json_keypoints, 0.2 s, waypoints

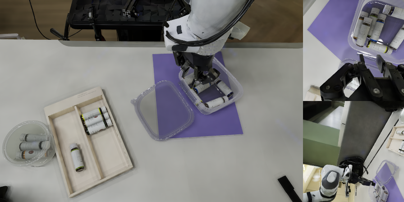R 468 75 107, -9 0 -100, 68 73 -6, 32. Camera 812 -48 617, -46 1 -89, 1 100 1
{"arm": {"points": [479.3, 74.1, 226.7, 450.6, 55.5, 108.8, 486.1, 93.5, 105.7]}}

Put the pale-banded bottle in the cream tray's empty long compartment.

{"arm": {"points": [444.3, 90.3, 223.6, 415.2, 75.2, 105.3, 454.7, 108.4, 102.6]}}
